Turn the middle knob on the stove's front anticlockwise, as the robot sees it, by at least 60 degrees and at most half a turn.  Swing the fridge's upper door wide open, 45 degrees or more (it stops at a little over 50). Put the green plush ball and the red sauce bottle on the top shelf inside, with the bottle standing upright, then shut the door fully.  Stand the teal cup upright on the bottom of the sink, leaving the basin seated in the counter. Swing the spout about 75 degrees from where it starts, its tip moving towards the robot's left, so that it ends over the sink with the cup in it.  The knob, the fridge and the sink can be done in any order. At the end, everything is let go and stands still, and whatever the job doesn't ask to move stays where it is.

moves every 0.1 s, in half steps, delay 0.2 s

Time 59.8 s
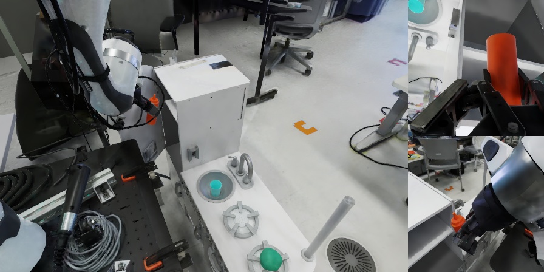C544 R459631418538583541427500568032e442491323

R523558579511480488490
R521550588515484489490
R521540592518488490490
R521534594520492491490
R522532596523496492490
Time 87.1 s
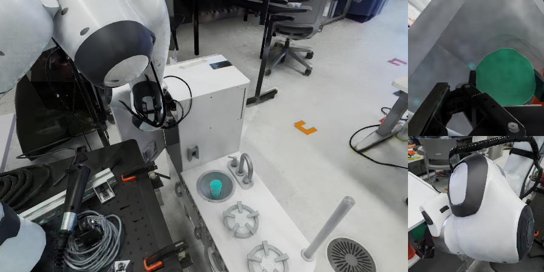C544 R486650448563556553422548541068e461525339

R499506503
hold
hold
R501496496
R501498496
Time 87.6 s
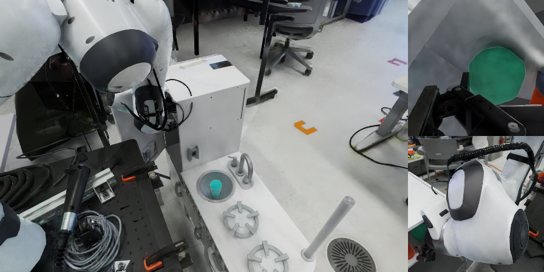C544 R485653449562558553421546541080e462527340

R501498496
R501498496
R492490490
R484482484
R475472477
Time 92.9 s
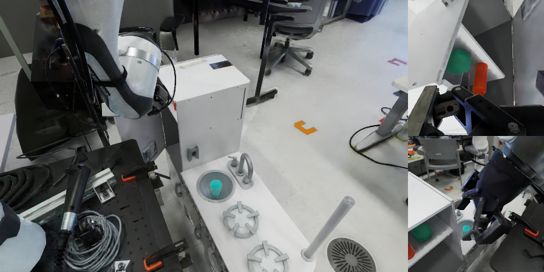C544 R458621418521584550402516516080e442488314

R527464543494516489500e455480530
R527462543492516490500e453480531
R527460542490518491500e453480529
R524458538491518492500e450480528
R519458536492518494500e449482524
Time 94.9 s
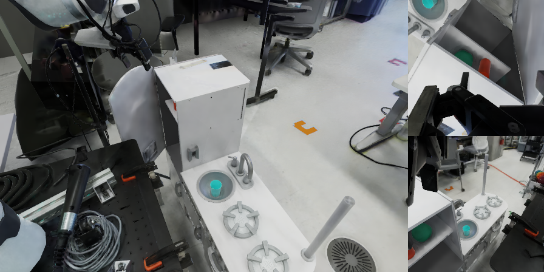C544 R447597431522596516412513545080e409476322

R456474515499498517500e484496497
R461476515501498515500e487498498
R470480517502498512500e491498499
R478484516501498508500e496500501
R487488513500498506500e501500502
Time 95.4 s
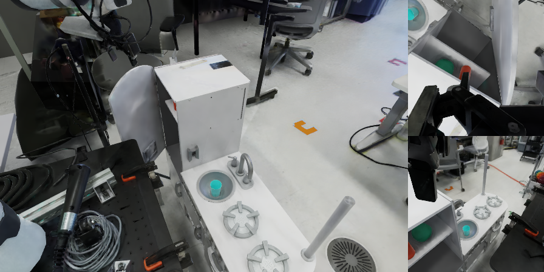C544 R437593432511598515411503546080e404475320

R496492512e506502504
R502494512
R506496513
R506496513
R506496513
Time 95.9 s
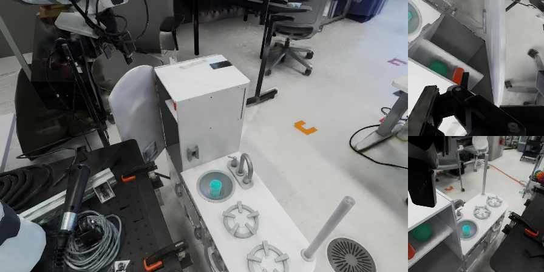C544 R434592432508598516411500545080e403475319

R505496513
R501500510
R499504509
R498506507
R499506504
R501504502
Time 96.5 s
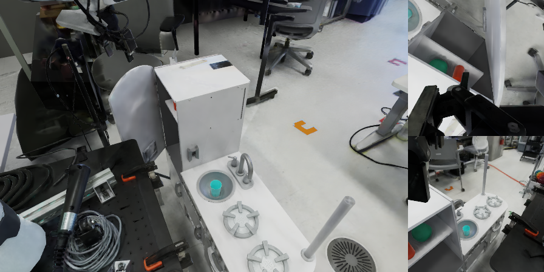C544 R434591434508598516411500545080e403475320

hold
hold
hold
hold
R496520506498500501472
R492540513496500501472
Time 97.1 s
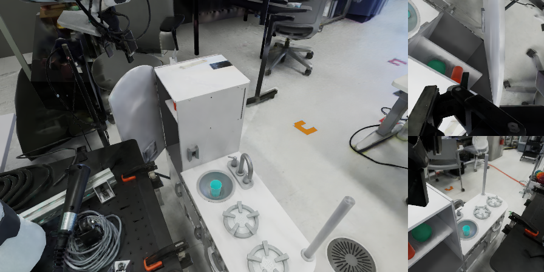C544 R434591434507599516411499545080e405476321

R491568518494500502475
R493588522494502502485
R497572522498502501494
R499568522
R502564518
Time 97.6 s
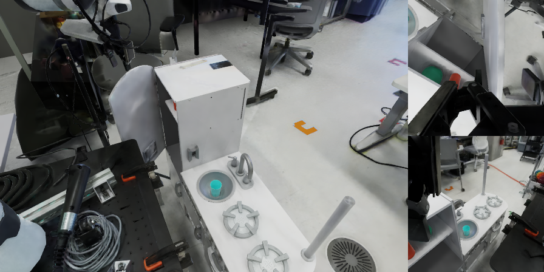C544 R433600435506599512410500543052e409477325

R503556516
R501552515504504499500
R500534513504504499500
R500518513504504499500
R500506513506504498500
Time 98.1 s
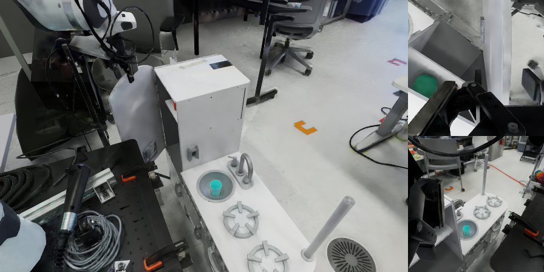C544 R433612435505599510410500543052e416481331

R502500512505504496500
R501498510505504496460
R501500508505504496460
R500500506503504497460
R499502503502502499460
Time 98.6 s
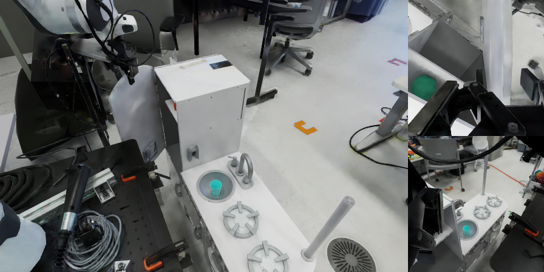C544 R433612436505599511410500544045e417482332

R500502500502500499469
R500502500500500500478
R501502497500500500487
R501502497500500500489
R501502497500500500489
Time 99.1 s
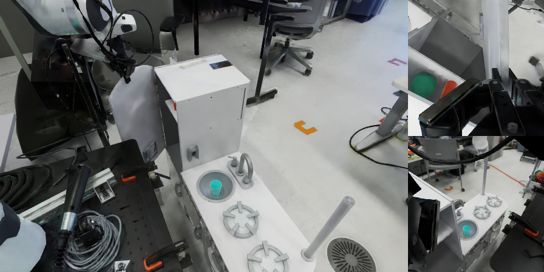C544 R433612437506599512410500544011e417482333

R501502497500500500489
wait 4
R510502492500492500490
R520502489500486500490
R535502484500474500490
R547502482500466500490
R553502482501460502490
R554502484501460504490
R552502486502460506490
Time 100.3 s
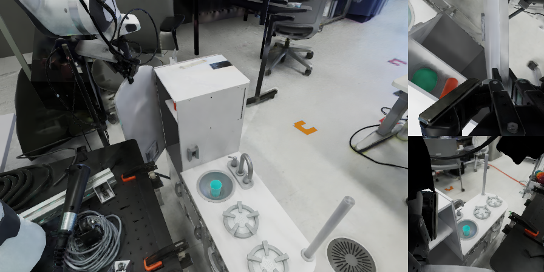C544 R437612436506599512406502535011e418482332

R551502489502462506490
R550502491500462506490
R551502493500462506490
R552502497498462507490
R552502499498462507490
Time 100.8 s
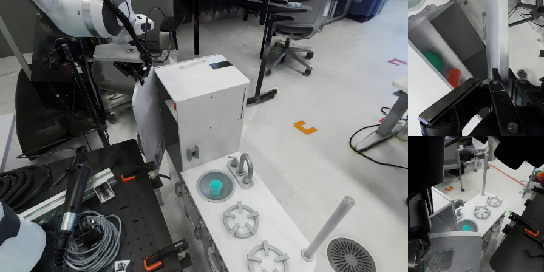C544 R446612434504599514401503510011e422483330

R551502502498462507490
R552502503496462508490
R553502505496460508490
R553502507496460508490
R552502510496460508490
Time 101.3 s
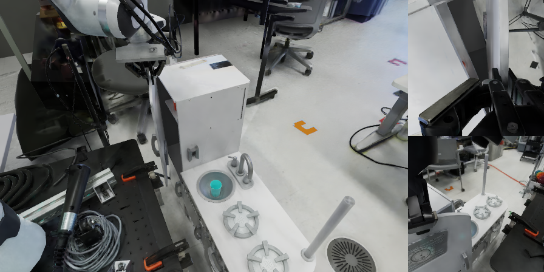C544 R456612435502599515401504486011e428485329

R551502512496462508490
R546502512496464508490
R542502513496468508490
R535502509496474506490
R527502506496480506490
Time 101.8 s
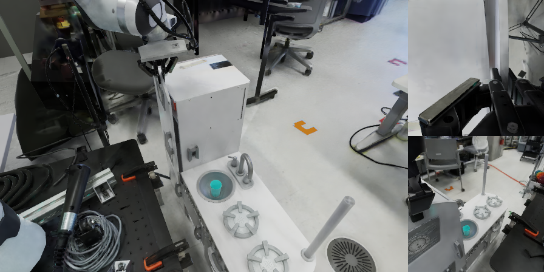C544 R464612438498599514407503464011e435489330

R520502502498486505490
R520502504499488504490
R520502504501490504490
R520502504501492504490
R520502504501492504540
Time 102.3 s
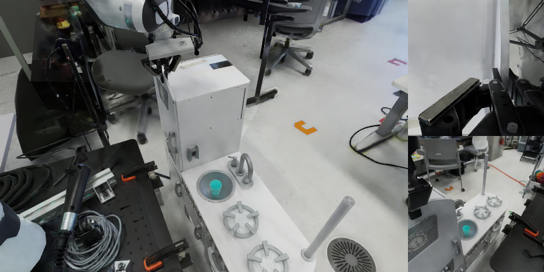C544 R466612438496599512409501458011e437491331

R520502504501492504540
R520502504501492504538
R513500502501494504530
R503494503501496504521
R494492502499496503513
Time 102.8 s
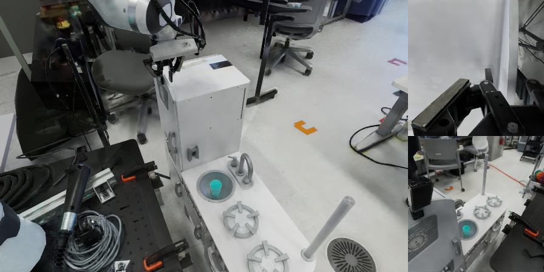C544 R468613438495599512410501456033e439492331

R490490501
R491492499
R495496498
R498500494
R502500493
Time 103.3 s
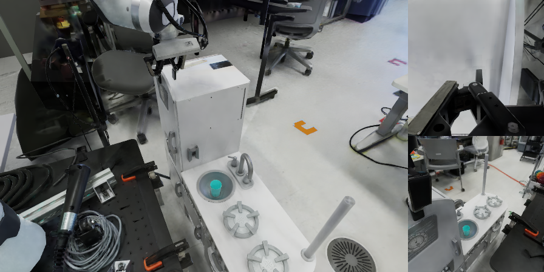C544 R468612439493599512411500454050e440493331

R502500495
R501500496
R501500496
R497482492500506500500
R494464489500510500500
R505446484499510498500
R514436480497510499500
R518444479497508499500
R519460481498506501500
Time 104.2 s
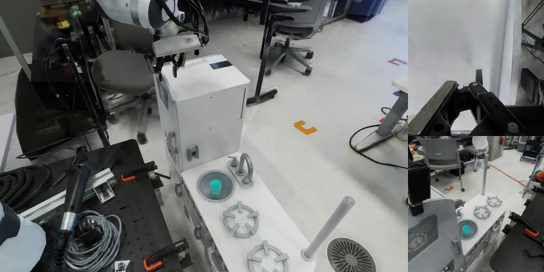C544 R469609439494599512410500456050e439491330

R514474487
R511484490
R509486495
R509484497501502504500
R508482497
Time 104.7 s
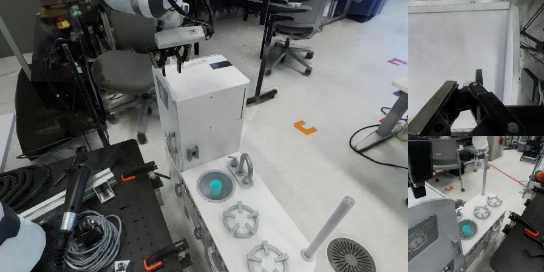C544 R474603435496599510409500458050e437489327

R504484499
R498486501
R494490502
R492490503
R496492501
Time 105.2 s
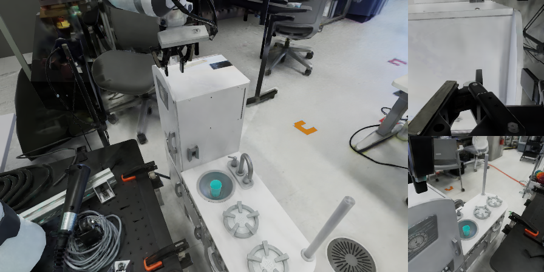C544 R476602434495599511409500459050e437488326

R498494501
hold
hold
hold
hold
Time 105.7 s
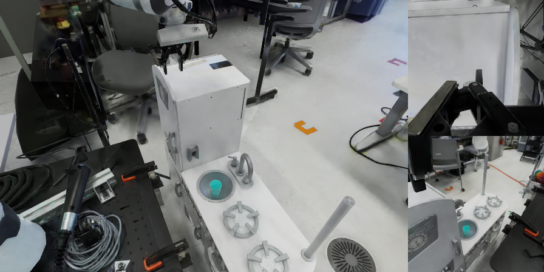C544 R475601434494599511409499459050e436488326

R524500490498502501500
R546498480497504499500
R570504470496506499500
R585512465496506499500
R569516474
R569530479496504499500
R569544481
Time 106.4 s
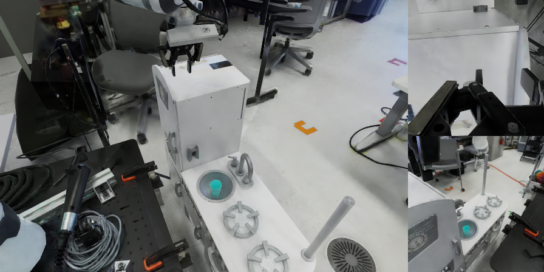C544 R484600429495599509408499462050e438488324

R575552479496504499500
R580566475
R580576475495502498500
R571574478
R568580483497502497500
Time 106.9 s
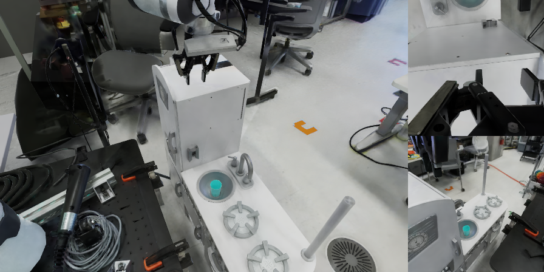C544 R495605423494600508406497465050e443492324

R566584484
R554572492
R558576491498500494500
R562580489498502494500
R566584488497502492500
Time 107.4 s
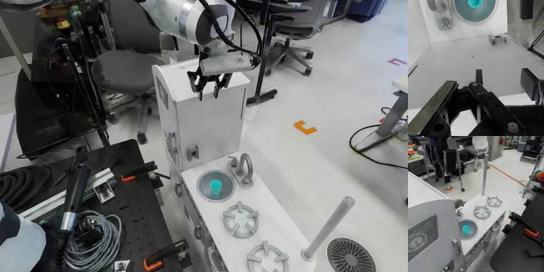C544 R505616417493600505406495467050e450498324

R573590484499502492500
R575592483499502492500
R576592481499502492500
R560572490499500492500
R562572489499500492500
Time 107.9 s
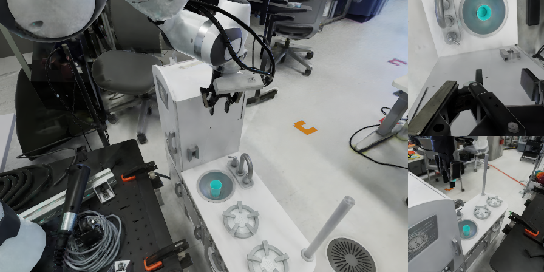C544 R515628411493600504405495470050e456505325

R565572486499500492500
R576578481497502492500
R561568486497500492500
R563574485497500492500
R564580484499500492500
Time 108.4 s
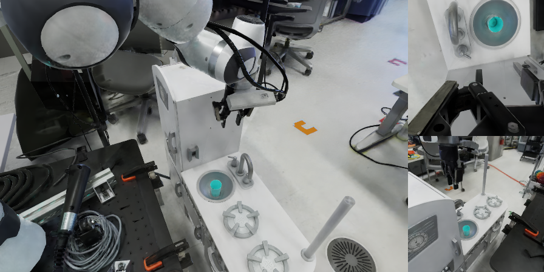C544 R526638405494600504404495473050e462513325

R573586479499502490500
R560576484499500490500
R556584485497500492500
R553590488497500492500
R559600486497500491500
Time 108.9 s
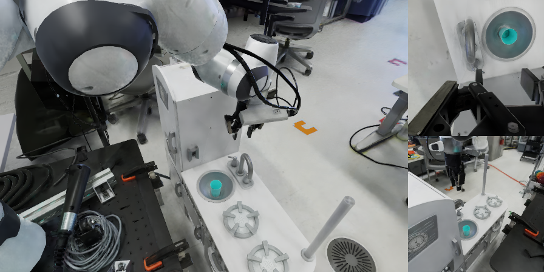C544 R535646401495600503403496475050e466520325

R547586490497498491500
R539596495497498491500
R530600500497498492500
R527600504497498491500
R523586505497496491500
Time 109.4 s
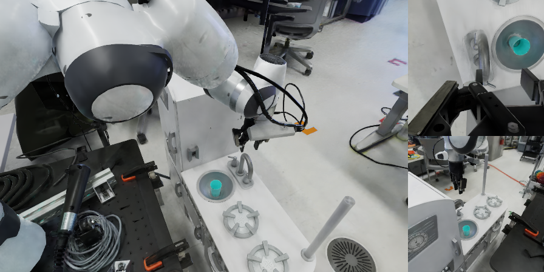C544 R541658397495600503403496477050e469530326

R519580506497496491500
R515570507497496491500
R515566506495496491500
R512562504495494491500
R510558505495494491500
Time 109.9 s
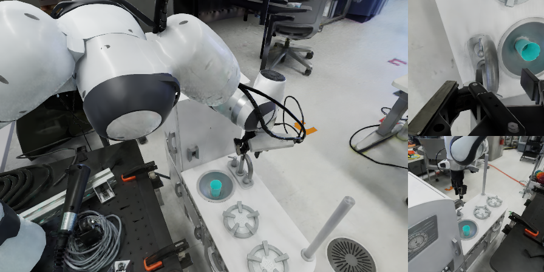C544 R543668397495600504403496478050e471539327

R510548503495496491500
R508546504495496491500
R507546502495496491500
R507548502495496491500
R507550502495496491500
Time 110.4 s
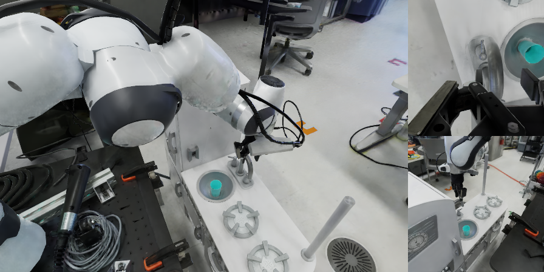C544 R544672397495600504403496478050e471543328

R507546502495494491500
R505540502497494491500
R505536502497494491500
R505532502495496491500
R504532501495496491500
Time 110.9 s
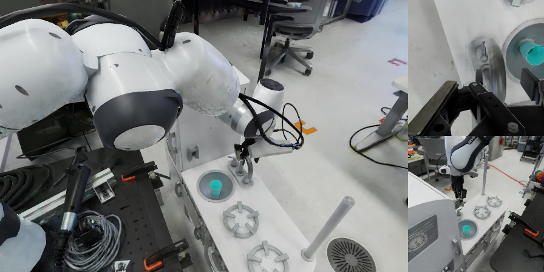C544 R544675397495600504403496478050e472545329

R504532501495496491500
R503528501496496493500
R501520502
R503510501
hold
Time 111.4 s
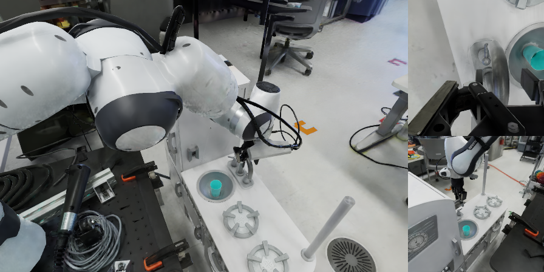C544 R544678397498600502403499474050e471547330

R504496499
R501494497
R497496499
R495498498
R495498498
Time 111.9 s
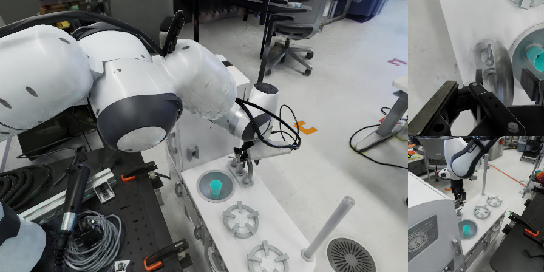C544 R545679398500600502403500475050e471548331

R495498498
R495498498
R495498498
R495498498
R495498498
R495498498
R495498498
R495498498
R497498497
R497498497
R497496499
R499496498
R499496498500500500460
R499496498500500500460
R499498498500500500460
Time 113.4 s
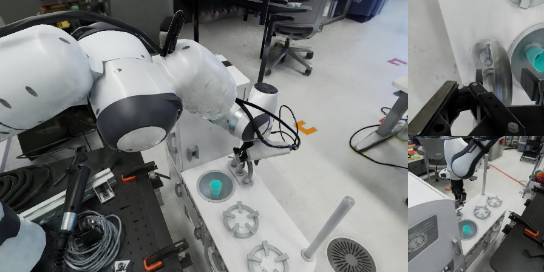C544 R545679398499600502403500475048e471548331

R499498498500500500462
R499500498500502500471
R500500500500500500479
R500500500500500500479
R500500500500500500479
